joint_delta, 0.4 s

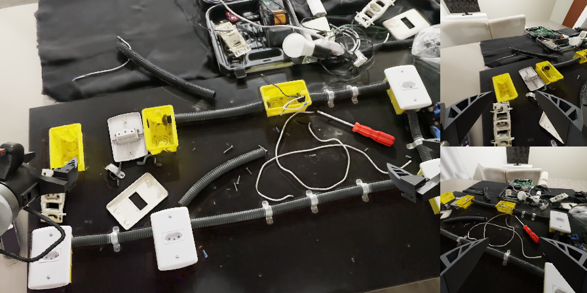R joints 11 30 -36 -112 60 12 23, 352 -418 169, 75 30 -59, 36 -93 -2, 89. L joints 89 -44 -80 -112 -49 49 2, 491 235 148, 70 -28 -66, -36 -93 2, 90. Camera 111 -12 860, 43 -9 -90, -20 -98 0

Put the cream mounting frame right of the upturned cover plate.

L498583577514345499636500
